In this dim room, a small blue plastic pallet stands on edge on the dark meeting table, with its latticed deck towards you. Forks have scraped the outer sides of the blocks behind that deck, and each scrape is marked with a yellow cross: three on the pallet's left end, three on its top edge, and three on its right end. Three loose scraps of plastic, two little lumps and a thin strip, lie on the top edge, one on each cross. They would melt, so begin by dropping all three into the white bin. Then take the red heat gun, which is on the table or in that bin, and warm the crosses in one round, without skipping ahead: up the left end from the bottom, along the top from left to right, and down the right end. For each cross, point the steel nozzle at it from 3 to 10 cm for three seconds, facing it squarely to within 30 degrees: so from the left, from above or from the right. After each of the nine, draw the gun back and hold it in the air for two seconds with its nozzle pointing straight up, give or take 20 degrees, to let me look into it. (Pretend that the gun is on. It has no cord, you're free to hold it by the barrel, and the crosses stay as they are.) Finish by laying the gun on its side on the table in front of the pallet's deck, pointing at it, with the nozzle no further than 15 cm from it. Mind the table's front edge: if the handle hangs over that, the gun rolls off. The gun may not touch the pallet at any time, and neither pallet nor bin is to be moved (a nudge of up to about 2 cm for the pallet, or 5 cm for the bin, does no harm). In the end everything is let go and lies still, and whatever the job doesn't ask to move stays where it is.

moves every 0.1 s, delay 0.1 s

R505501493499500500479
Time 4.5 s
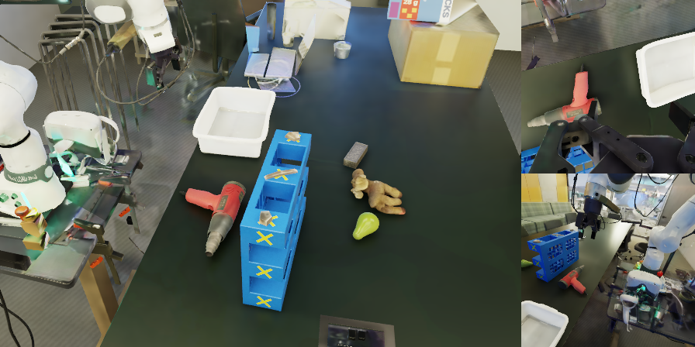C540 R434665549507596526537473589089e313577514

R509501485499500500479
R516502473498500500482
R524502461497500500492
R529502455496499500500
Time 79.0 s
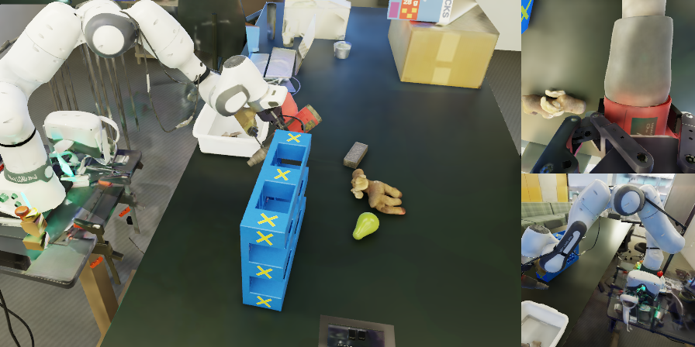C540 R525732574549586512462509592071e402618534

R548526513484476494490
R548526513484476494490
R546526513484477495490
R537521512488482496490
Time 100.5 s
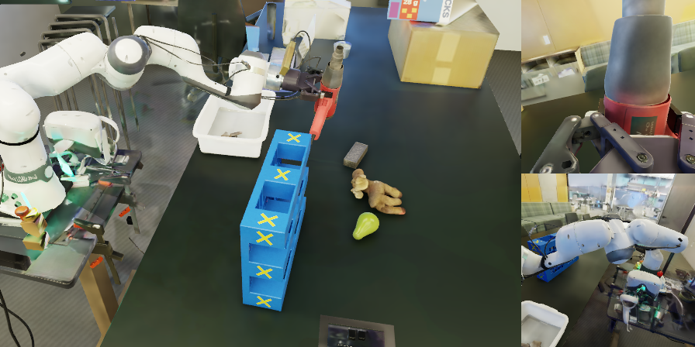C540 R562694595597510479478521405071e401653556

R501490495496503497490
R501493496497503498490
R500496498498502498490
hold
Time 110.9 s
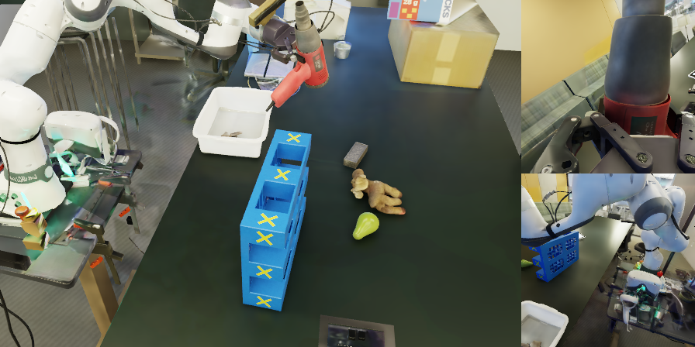C540 R536641550565505424428537442071e383614560

R501487495486509516490
R504494498488507513490
R505501502492504509490
R506504504496502506490
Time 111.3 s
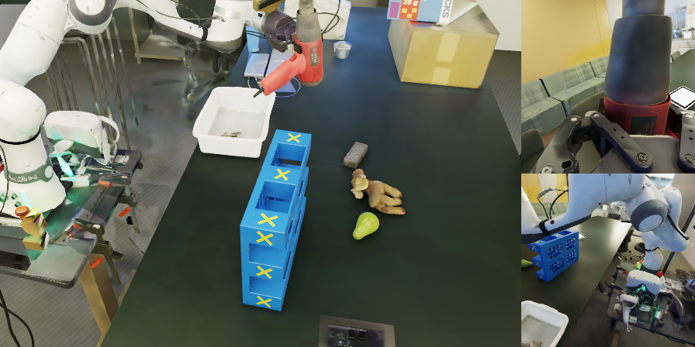C540 R535635547556503417418518445071e385616559

R505505505498501503490
R505504505
R504504505
R504504504
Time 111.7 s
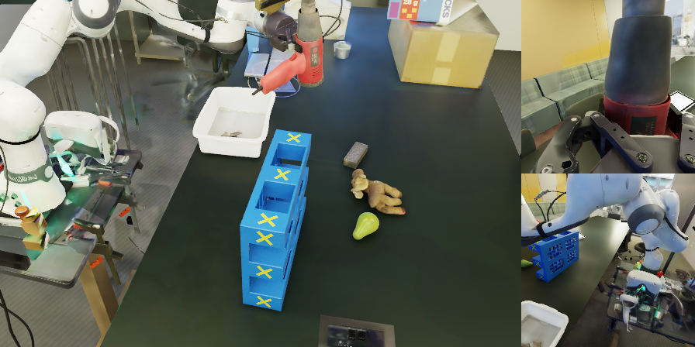C540 R535635547555502416417514446071e387618559

R504503503
R503502502
R502501501
hold
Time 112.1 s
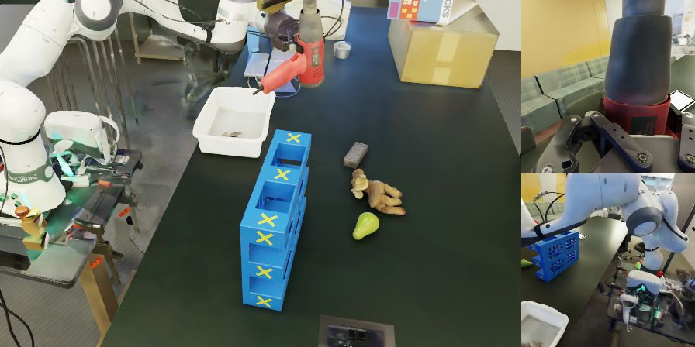C540 R536636548555502417417513446071e388620560

hold
hold
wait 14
R499500500506500493490
R499500500511500485490
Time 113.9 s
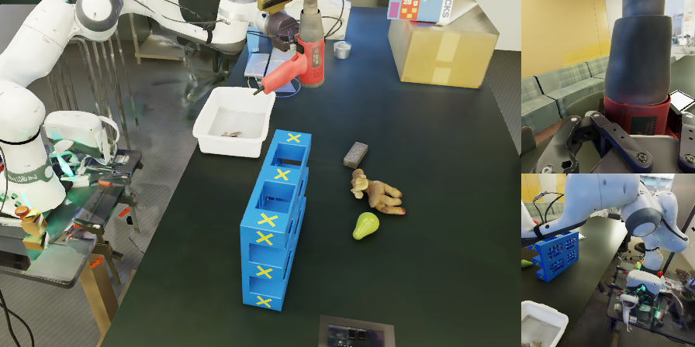C540 R536636548555502417417514446071e388620560

R499500500521500469490
R499499500530501456490
R499500501535501448490
R500501502537501444490
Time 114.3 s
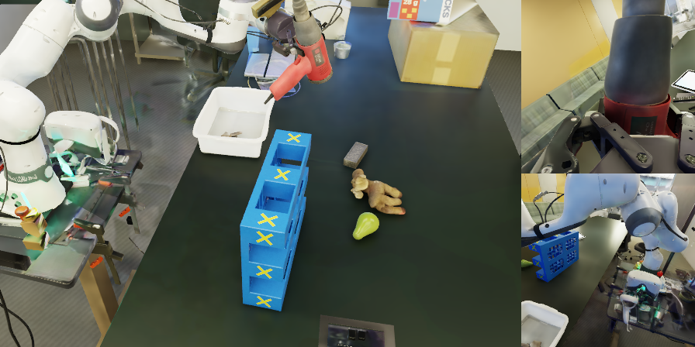C540 R536636548555503416423540451071e388620560

R501502503538501442490
R501503503538500441490
R502503503538500440490
R503503503538500440490
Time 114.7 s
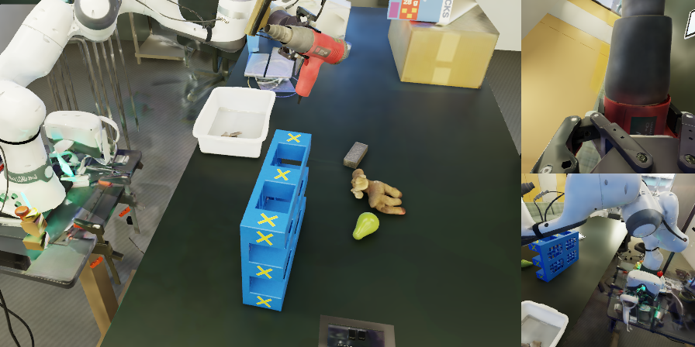C540 R535635548554505416460589479071e387620560

R503504503538500440490
R504504503538500440490
R504503503534500446490
R504503503530499452490
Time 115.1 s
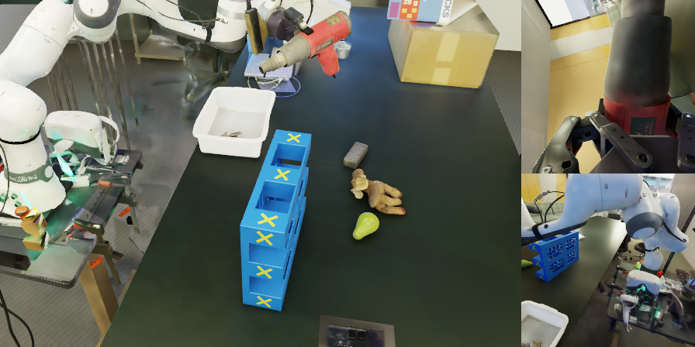C540 R535635548554504416524595521071e387621562

R504503495524501461490
R504504488520502467490
R503505476516505471490
R502505468514507473490
